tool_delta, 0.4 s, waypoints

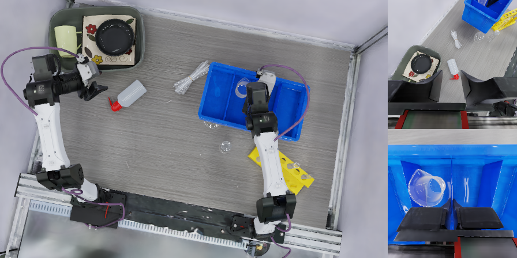R 214 1357 259, 12 83 54, 97 2 -24, 2. L -285 1233 308, 80 49 34, 40 -2 -92, 48. Camera 1526, 1 99 12, 100 -1 0

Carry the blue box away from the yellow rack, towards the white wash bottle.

R420372439502498493498 L500500500500500500501
